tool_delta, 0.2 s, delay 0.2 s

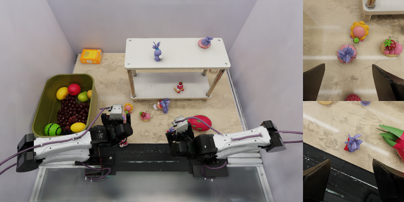R 132 838 262, -32 61 73, 91 -2 42, 78. L -164 829 345, 1 47 88, 100 -1 0, 86. Camera 954, 1 87 49, 100 -1 0

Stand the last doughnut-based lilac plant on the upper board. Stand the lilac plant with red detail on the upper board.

R505502500498504502501 L500496500502500502501
